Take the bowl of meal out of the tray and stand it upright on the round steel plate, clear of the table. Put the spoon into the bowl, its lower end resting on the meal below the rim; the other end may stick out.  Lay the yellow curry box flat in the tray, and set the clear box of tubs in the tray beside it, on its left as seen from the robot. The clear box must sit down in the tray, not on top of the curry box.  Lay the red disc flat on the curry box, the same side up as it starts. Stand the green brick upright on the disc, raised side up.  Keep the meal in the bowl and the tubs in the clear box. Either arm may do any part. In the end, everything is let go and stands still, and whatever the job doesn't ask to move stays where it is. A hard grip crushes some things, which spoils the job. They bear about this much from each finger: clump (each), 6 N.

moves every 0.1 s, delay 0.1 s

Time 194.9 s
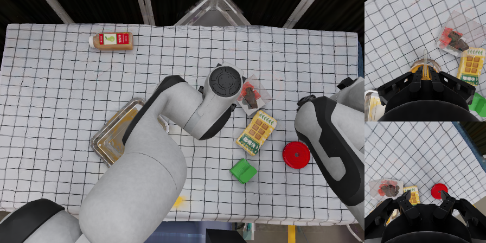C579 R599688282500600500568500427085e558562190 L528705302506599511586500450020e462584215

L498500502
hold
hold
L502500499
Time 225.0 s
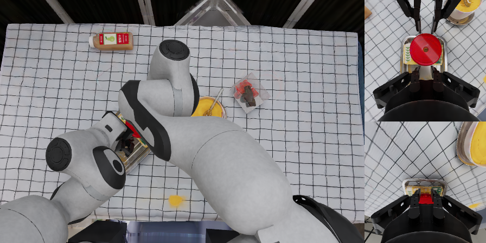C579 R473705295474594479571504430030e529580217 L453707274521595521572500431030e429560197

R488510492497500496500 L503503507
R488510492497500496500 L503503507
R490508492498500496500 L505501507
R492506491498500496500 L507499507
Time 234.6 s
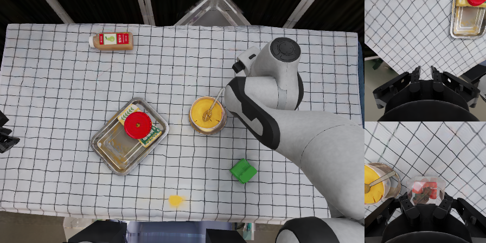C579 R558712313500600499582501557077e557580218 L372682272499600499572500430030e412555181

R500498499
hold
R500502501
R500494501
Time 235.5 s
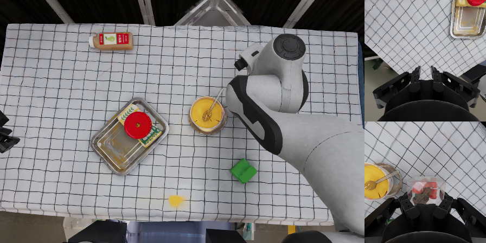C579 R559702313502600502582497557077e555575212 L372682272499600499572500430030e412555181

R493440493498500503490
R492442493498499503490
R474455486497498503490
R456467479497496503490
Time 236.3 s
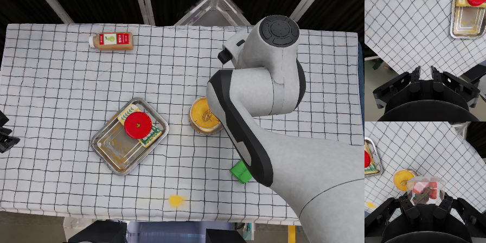C579 R536680305501600501580498560077e546564198 L372682272499600499572500430030e412555181

R410493457498497502490
R412492460499497502490
R414496462500497502490
R413499463500497502490
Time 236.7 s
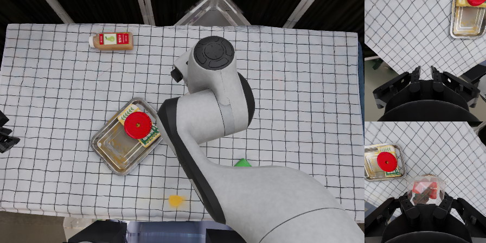C579 R511678295501600500578499563077e539561193 L372682272499600499572500430030e412555181

R413505463500497502490
R412509464499497502490
R413512466499497501490
R413515468499496501490
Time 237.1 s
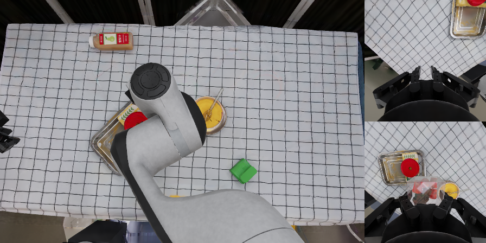C579 R481679281500600500575500566077e533561191 L372682272499600499572500430030e412555181

R420516475499496501490
R426517480499497501490
R442514490
R454511497
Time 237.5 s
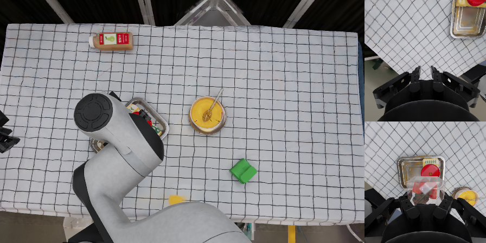C579 R459683271501600501573499568077e528562192 L372682272499600499572500430030e412555181

R471508504
R482505508
R489503509
R492502509
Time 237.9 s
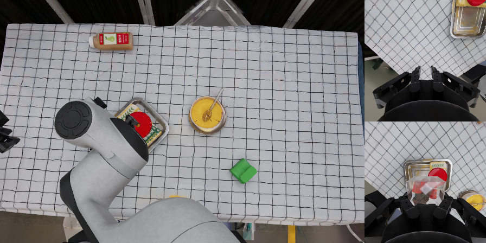C579 R453684270500600500573499568077e526564195 L372682272499600499572500430030e412555181

R492502508
R493502506
R495502504
R498501501
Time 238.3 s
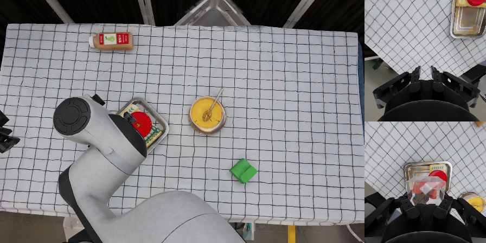C579 R451685272499600501573500569077e526565197 L372682272499600499572500430030e412555181

hold
R502499498
R502498498
R502498498
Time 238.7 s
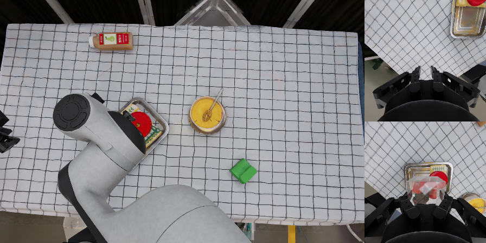C579 R451685272499600499573501569077e526566198 L372682272499600499572500430030e412555181

R502498498
R502499499
R502499499
R502499499
R502499499
R502499499
R502499499
R502499499
R502499499
R502499499
R502499499
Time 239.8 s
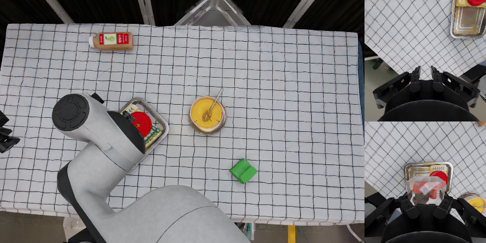C579 R451685272500600499573501569077e526566198 L372682272499600499572500430030e412555181

hold
hold
hold
hold
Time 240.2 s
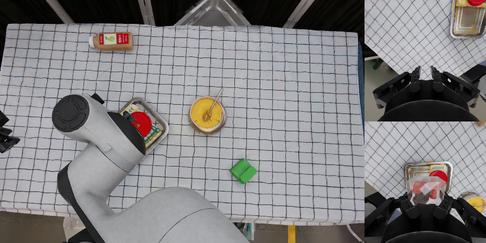C579 R452685272500600500573500569077e526566198 L372682272499600499572500430030e412555181

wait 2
R490507499500499500490
R480513497
R469522495500498500490
R458530495
R458538499
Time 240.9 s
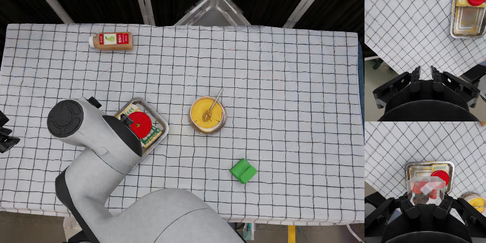C579 R448687269502600500572499570077e524567199 L372682272499600499572500430030e412555181

R462544503
R473545508
R481543510
R486536511
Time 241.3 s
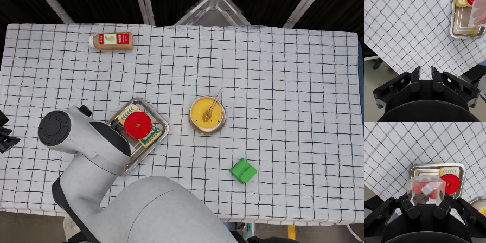C579 R442696267502600499571499570077e520571204 L372682272499600499572500430030e412555181

R488530510
R487526510
R486524509
R485523509
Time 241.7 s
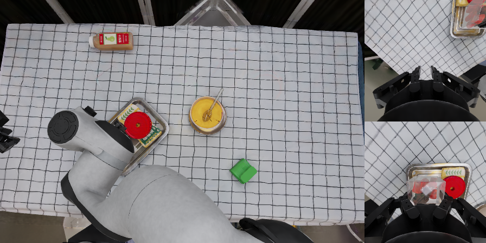C579 R442704268502600499572499570077e518575209 L372682272499600499572500430030e412555181

R485522508
R486521508
R487520508
R488516508
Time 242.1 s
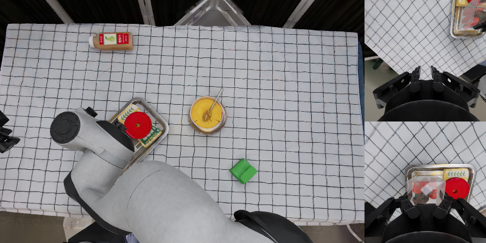C579 R441708268502600499572499570077e517577211 L372682272499600499572500430030e412555181

R489513507
R489510507501499502514
R489509507501499502508
R489509507501499502508
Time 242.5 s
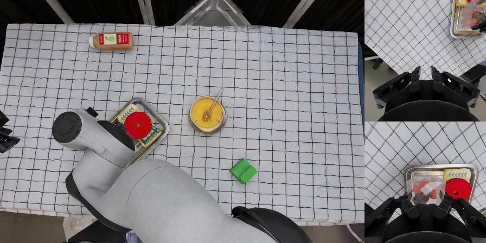C579 R441709269502600499571500570083e517579212 L372682272499600499572500430030e412555181

R489509506
R491509505
R493508503
R496505502
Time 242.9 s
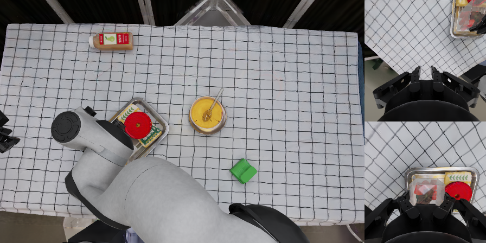C579 R438711270500600500571500571085e516580213 L372682272499600499572500430030e412555181

R499502501
hold
R501497500
R501497499
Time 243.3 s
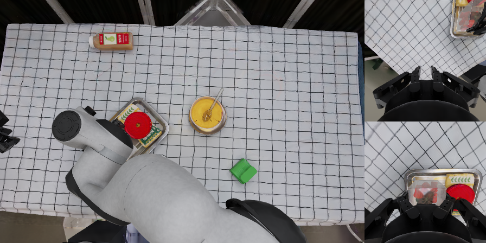C579 R438712270500600499571500570085e515581214 L372682272499600499572500430030e412555181

R503491498
R505486497
R505474497
R506463496
R518457491
R532454486
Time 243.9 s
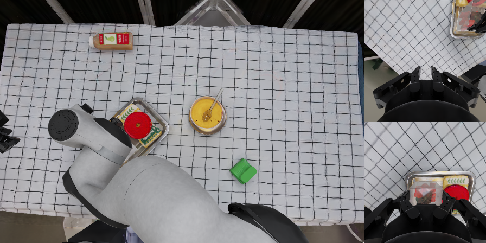C579 R437706272499600502571499570085e517578211 L372682272499600499572500430030e412555181

R558465478497500499500
R579475472497500499500
R594485467497500498500
R599489465
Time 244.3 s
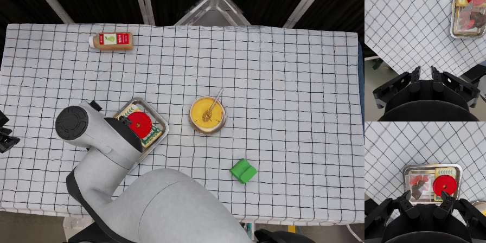C579 R452698270500600501572500569085e524569203 L372682272499600499572500430030e412555181

R598491464
R597490463
R595491464500500500500
R595491464
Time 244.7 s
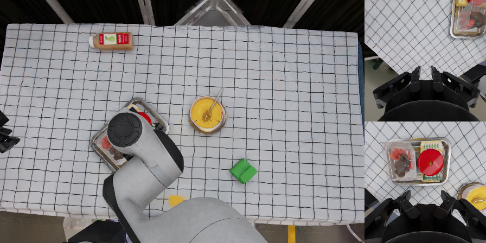C579 R479697264500600499573501568085e531561190 L372682272499600499572500430030e412555181

R594496465
R595501466
R594506467
R593509467502500500500
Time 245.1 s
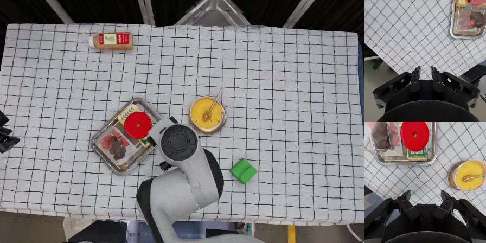C579 R505697257500600499573501568085e535556177 L372682272499600499572500430030e412555181

R591511468
R590511468
R587511469501501500500
R583511470
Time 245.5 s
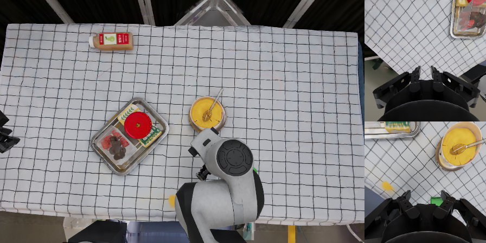C579 R531701251500600500574500567085e538555171 L372682272499600499572500430030e412555181

R569510473
R556510476
R537512481
R523515485
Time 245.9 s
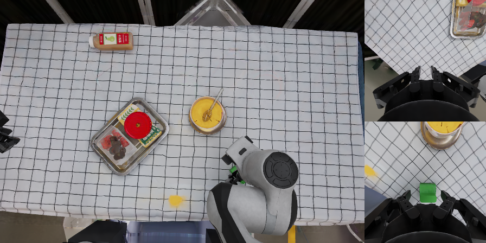C579 R549703246500600500575500566085e541555171 L372682272499600499572500430030e412555181

R512513488
R506511489
R504508490
R505506491
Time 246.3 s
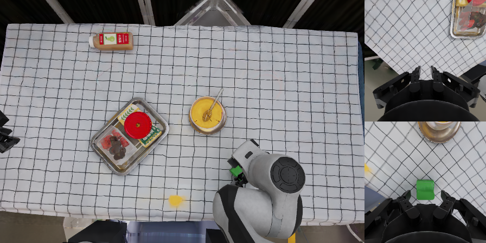C579 R552706245500600501575499566085e542555172 L372682272499600499572500430030e412555181

R505504491
R505504491
R504504492
R503503494
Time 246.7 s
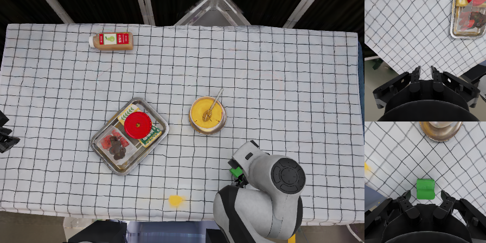C579 R553707244500600500574500567085e542555172 L372682272499600499572500430030e412555181

R501501497
hold
hold
hold
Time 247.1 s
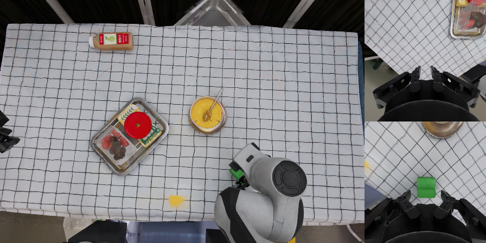C579 R553707243500600500574500567085e543555172 L372682272499600499572500430030e412555181

L512500497501500500500
L524499494502500501500
L546499488503500502500
L564497482503500503500
L577494475504501504500
L582492471505501505500
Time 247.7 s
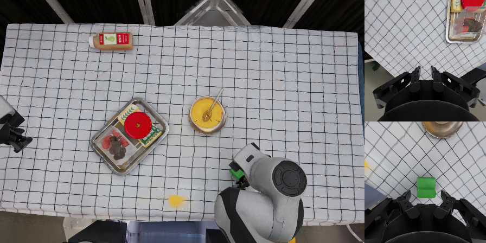C579 R553707243500600500574500567085e543555172 L386684271498600500571501430030e415555177

L581491468506500505500
L578492466506499506500
L576498466506499506500
L574503467506499506500
